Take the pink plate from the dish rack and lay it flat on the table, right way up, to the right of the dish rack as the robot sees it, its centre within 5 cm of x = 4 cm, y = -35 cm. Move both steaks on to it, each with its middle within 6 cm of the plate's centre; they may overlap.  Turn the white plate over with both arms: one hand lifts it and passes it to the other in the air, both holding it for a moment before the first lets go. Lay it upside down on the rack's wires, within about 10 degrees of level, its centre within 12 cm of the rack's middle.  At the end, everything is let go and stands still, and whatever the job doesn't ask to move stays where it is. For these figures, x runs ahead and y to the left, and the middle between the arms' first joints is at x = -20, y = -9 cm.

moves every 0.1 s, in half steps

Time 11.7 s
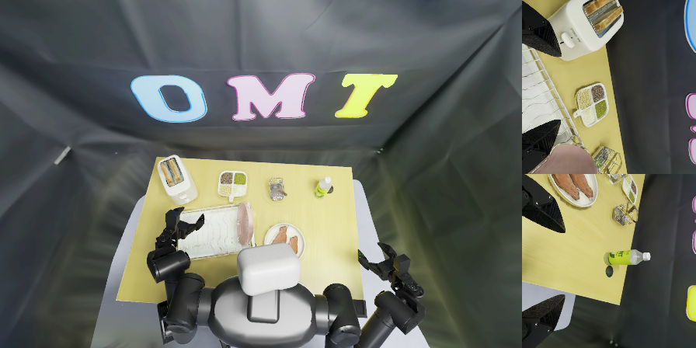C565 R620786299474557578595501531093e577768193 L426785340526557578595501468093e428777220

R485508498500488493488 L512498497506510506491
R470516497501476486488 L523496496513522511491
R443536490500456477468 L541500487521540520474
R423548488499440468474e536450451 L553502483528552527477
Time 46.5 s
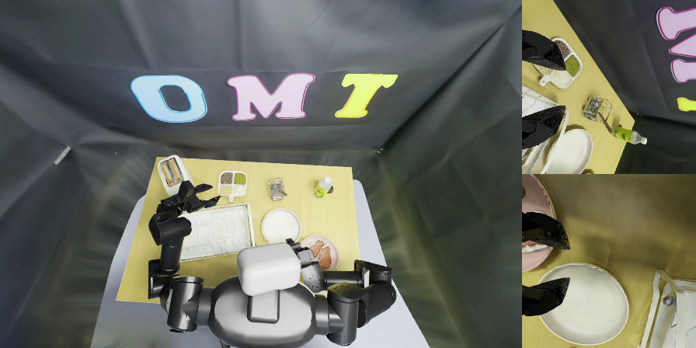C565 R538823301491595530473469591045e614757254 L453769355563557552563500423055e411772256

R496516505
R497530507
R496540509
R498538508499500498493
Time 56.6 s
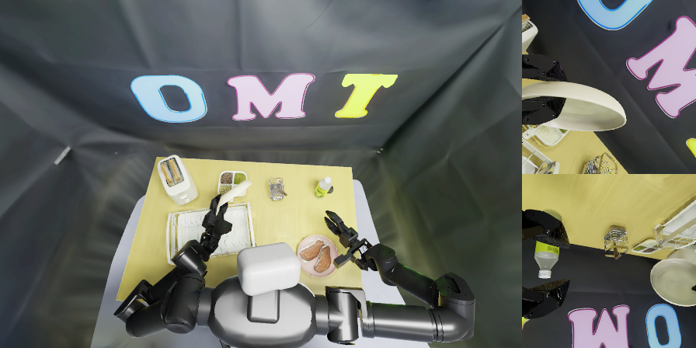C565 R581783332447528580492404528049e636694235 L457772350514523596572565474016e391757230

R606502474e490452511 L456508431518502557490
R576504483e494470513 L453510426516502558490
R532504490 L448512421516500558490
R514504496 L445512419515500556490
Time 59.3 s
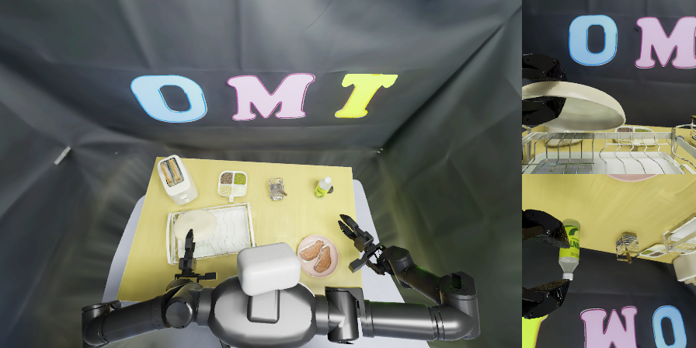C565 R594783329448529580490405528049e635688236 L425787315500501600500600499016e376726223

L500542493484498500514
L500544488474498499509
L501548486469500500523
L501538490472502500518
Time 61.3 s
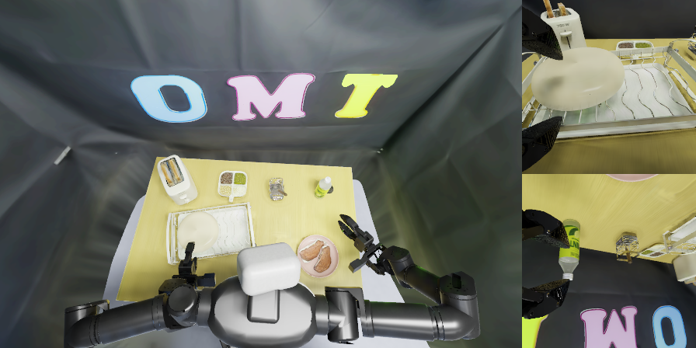C565 R594783329448529580490405528049e635688236 L425809298500567575500575433085e374711223

hold
hold
hold
L493490492
L486480488
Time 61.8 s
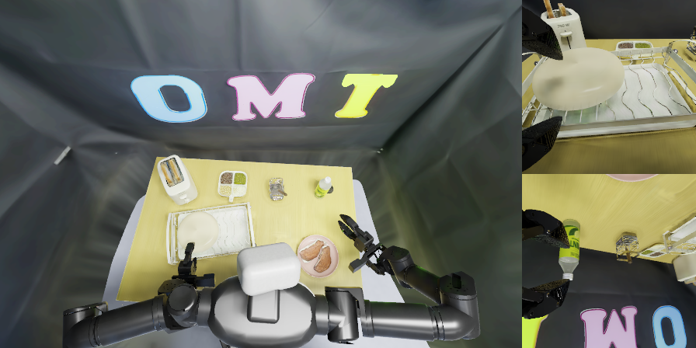C565 R594783329448529580490405528049e635688236 L424808297501567574500574433085e375708220

L471462475
L462450467
L460454468
L465462477e547424439
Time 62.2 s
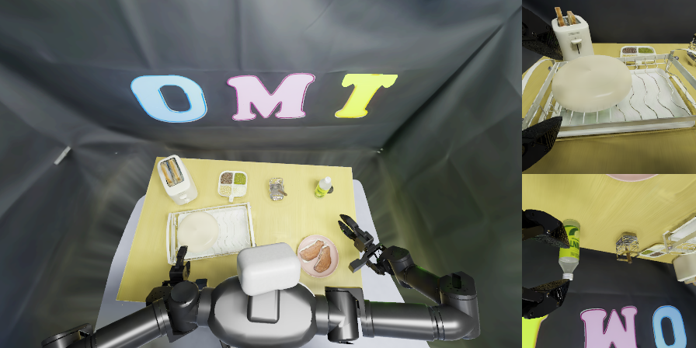C565 R594783329448529580490405528049e635688236 L420800293501567574501574433085e381692209

L481480488e531460463
L488494496
hold
hold
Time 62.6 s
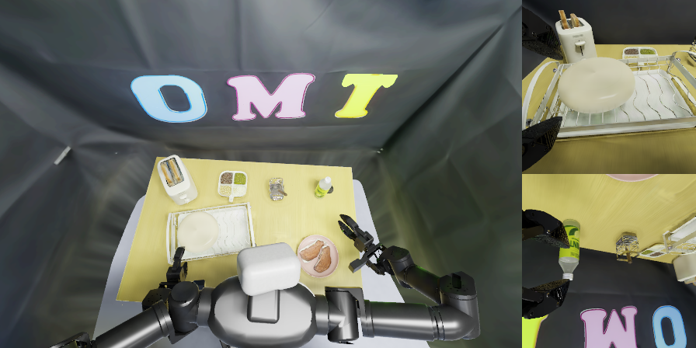C565 R594783329448529580490405528049e635688236 L417798291500567574500574433085e384688204

hold
hold
hold
hold
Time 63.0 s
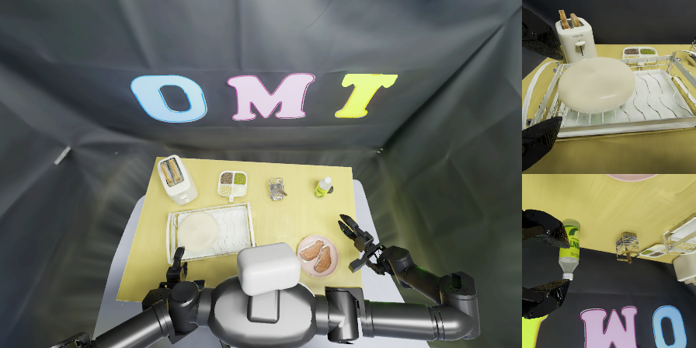C565 R594783329448529580490405528049e635688236 L417798291500567574500574433085e384688204

hold
hold
hold
hold
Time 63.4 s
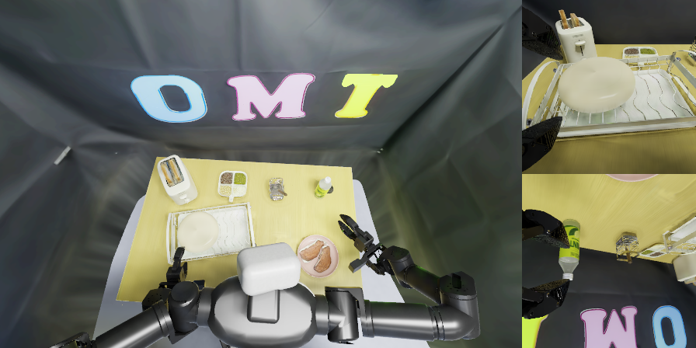C565 R594783329448529580490405528049e635688236 L417798291500567574500574433085e384687204

hold
hold
hold
hold
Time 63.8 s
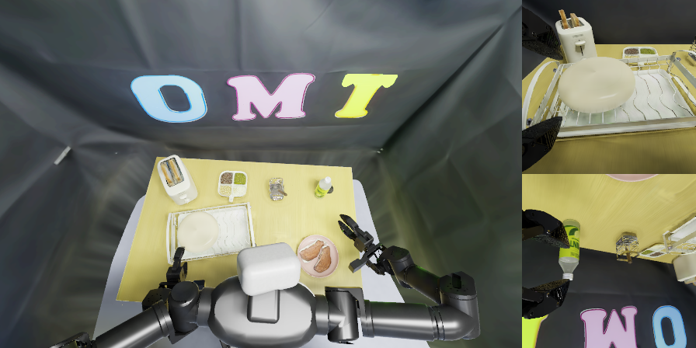C565 R594783329448529580490405528049e635688236 L417798291500567574500574433085e384687204

done
